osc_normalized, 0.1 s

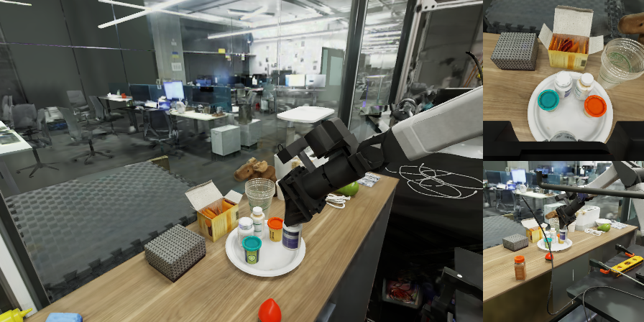R 523 -2 145, 73 9 -68, 12 -99 1, 37. Camera 300 416 472, 63 -69 -36, -75 -66 -2

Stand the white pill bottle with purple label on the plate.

[0.040, -0.003, -0.003, 0.000, 0.000, 0.010, 1.00]
